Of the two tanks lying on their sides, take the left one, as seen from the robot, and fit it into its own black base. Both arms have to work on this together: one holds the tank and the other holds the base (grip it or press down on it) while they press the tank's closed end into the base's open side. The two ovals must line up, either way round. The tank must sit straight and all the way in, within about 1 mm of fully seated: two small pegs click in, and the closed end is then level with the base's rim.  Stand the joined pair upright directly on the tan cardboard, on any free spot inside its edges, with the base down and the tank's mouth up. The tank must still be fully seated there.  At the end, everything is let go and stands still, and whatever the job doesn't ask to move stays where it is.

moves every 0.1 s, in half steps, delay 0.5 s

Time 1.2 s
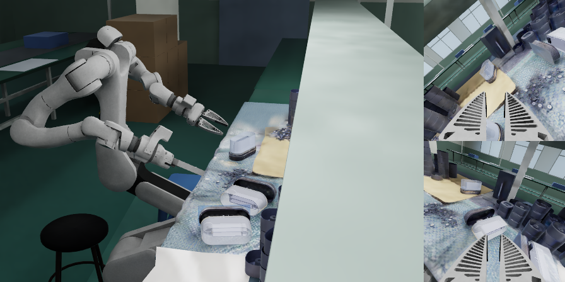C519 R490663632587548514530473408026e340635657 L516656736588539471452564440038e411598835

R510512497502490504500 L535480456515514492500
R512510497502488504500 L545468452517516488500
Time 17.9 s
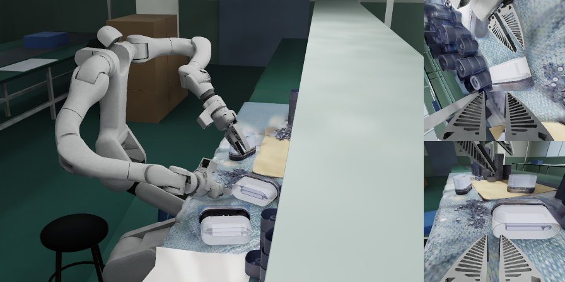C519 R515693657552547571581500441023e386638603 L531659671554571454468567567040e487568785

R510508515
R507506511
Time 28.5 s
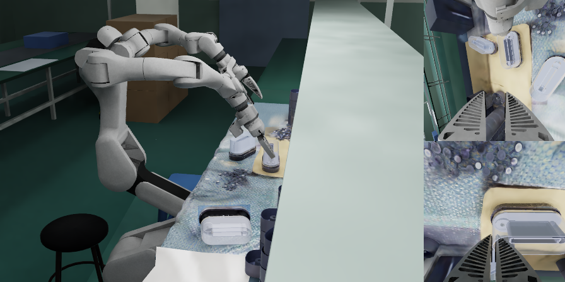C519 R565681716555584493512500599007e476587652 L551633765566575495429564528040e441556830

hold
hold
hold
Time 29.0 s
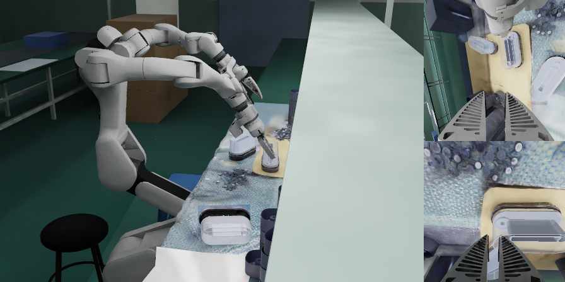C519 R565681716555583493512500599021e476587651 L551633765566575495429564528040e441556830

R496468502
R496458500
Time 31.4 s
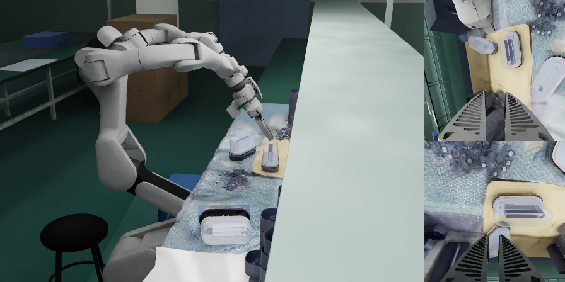C519 R562660717555583494511500599022e476571648 L551633765566575495429564528040e441556830

done
